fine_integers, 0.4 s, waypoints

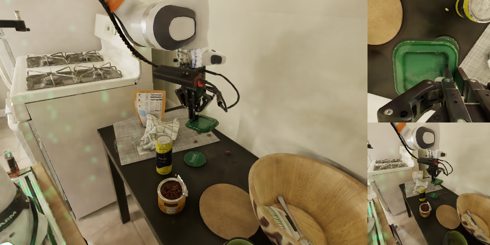R 519 -77 217, 7 -6 -100, -9 99 -7, 13. Camera 111 -419 521, 62 58 -53, 71 -70 6
51899,-7706,21737,-1447,30651,-1008,1292

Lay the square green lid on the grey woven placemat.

48303,8528,21832,-3171,30434,-860,17
